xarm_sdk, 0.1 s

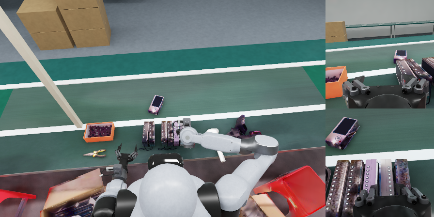R 506 -143 90, 57 -2 -82, -4 -100 1, 43. L 416 201 129, 95 -16 -28, -17 -99 0, 90. Camera -113 8 1256, 57 -3 -82, -8 -100 -2
right.set_servo_cartesian([505.8, -143.0, 90.2, 179.6, -35.0, -1.9])
right.set_gripper_position(402)
left.set_servo_cartesian([415.7, 201.2, 128.8, -179.2, -73.7, -10.3])
left.set_gripper_position(850)

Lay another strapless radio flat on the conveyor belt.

right.set_servo_cartesian([505.6, -143.5, 85.5, 179.6, -35.0, -1.8])
right.set_gripper_position(374)
